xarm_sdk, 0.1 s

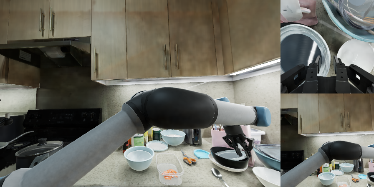R 816 -401 110, 5 -28 -96, -57 -80 20, 28. Camera 62 -241 398, 85 53 7, 53 -85 -3
arm.set_servo_cartesian([815.9, -401.1, 109.8, 168.2, -11.5, -32.9])
arm.set_gripper_position(276)

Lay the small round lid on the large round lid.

arm.set_servo_cartesian([816.3, -401.7, 108.2, 168.3, -11.4, -32.8])
arm.set_gripper_position(280)
